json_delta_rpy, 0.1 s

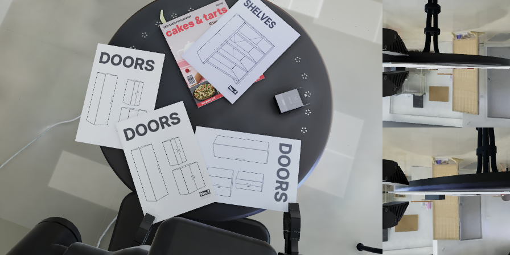R 211 -233 3, 98 19 -4, 4 0 100, 28. L 80 131 3, 99 -15 -5, 5 0 100, 27. Camera 154 34 1048, 19 5 -98, 26 -97 0

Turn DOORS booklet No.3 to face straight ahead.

{"left": {"position": {"x": 0.3, "y": 0.2, "z": 0.2}, "grip": 0.26}}
